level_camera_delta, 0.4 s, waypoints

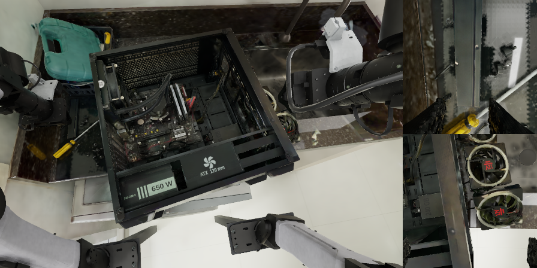R 233 314 218, -8 90 43, 99 2 15, 94. L -386 549 250, -4 99 13, 99 2 16, 37. Camera 613, 7 93 37, 100 -7 0

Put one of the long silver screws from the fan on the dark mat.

R500500500 L532387494502523517499
